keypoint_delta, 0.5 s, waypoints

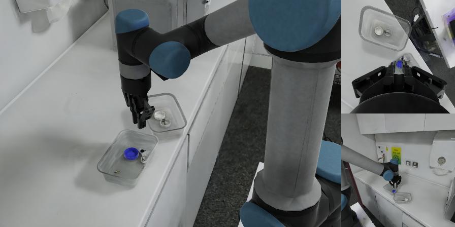R -84 678 798, 1 100 0, 56 0 -83, 20. Camera 786, 0 64 77, 100 0 0

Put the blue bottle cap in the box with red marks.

R476504455518500500484500497
